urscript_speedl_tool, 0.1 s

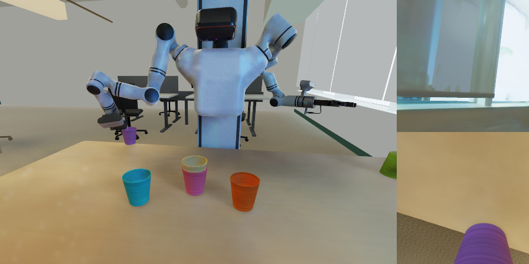R -401 266 956, -2 76 64, -97 13 -19, 3. L 645 108 799, 68 -2 -74, -73 -14 -67, 63. Camera 341, 0 28 96, 100 0 0

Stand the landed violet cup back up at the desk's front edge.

speedl(in_tool([0.006, 0.002, 0.007, -0.01, 0.06, 0.00]), a=5) # right
rq_move(86) # right
speedl(in_tool([0.000, 0.000, 0.000, 0.00, 0.00, 0.00]), a=5) # left
rq_move(0) # left
